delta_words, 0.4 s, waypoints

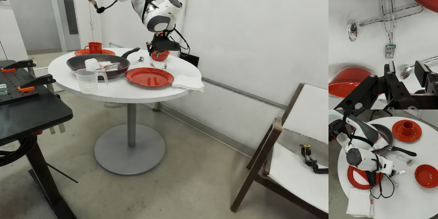R -36 254 1023, -23 82 52, -92 0 -40, 36. Camera 340, 6 53 85, 99 -11 0

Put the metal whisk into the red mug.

R right 24 down 14 near 6 cw 1 tipleft 1 close 1
